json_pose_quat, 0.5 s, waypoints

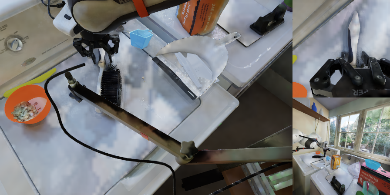R 591 -495 21, 0 6 -100, -99 16 1, 48. Camera 566 -62 533, -13 -44 -89, -96 28 0
{"arm": {"position": [0.591, -0.495, 0.021], "rotation": [0.019, -0.647, 0.762, 0.023], "gripper": 0.048}}

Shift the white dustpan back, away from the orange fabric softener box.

{"arm": {"position": [0.574, -0.484, 0.098], "rotation": [0.010, -0.565, 0.825, 0.010], "gripper": 0.052}}
